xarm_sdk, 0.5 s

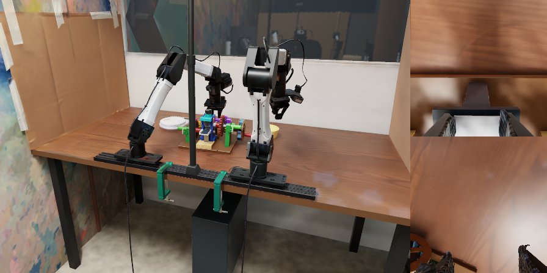R 259 -271 206, 24 -1 -97, -88 -43 -21, 39. L 440 55 101, 25 2 -97, 5 -100 -1, 33. Camera -982 -405 575, 88 32 -36, 34 -94 0
right.set_servo_cartesian([259.3, -271.5, 206.3, -167.7, -6.6, -65.6])
right.set_gripper_position(356)
left.set_servo_cartesian([440.1, 54.7, 101.2, -179.7, -14.8, 2.8])
left.set_gripper_position(299)

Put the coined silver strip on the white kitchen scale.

right.set_servo_cartesian([259.2, -271.5, 206.2, -167.7, -6.6, -65.6])
right.set_gripper_position(362)
left.set_servo_cartesian([496.5, 58.8, 123.9, -180.2, -23.3, 3.4])
left.set_gripper_position(0)
